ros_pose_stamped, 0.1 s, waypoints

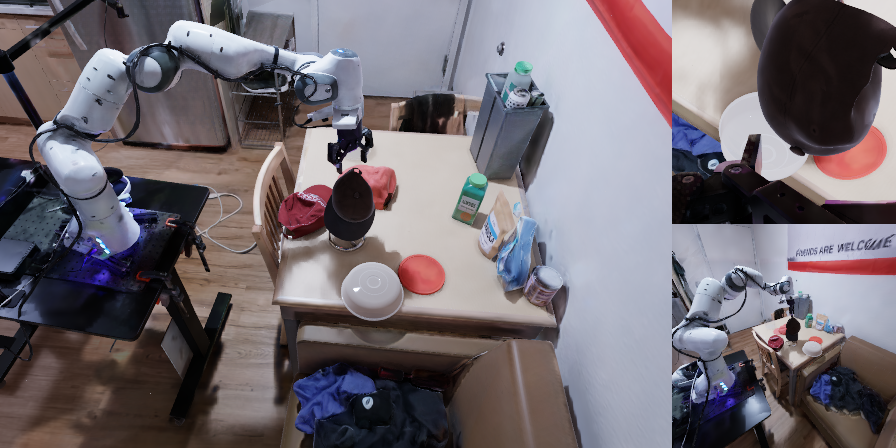R 708 245 334, 11 -17 -98, 70 71 -4, 88. Camera 825 -733 1253, -10 63 -77, 98 18 1
pose: {position: {x: 0.7084, y: 0.2450, z: 0.3340}, orientation: {x: 0.375, y: 0.922, z: -0.057, w: 0.085}}
gripper: {position: 0.0877}

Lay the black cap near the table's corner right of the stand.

pose: {position: {x: 0.7151, y: 0.2416, z: 0.3069}, orientation: {x: 0.375, y: 0.921, z: -0.051, w: 0.090}}
gripper: {position: 0.0878}
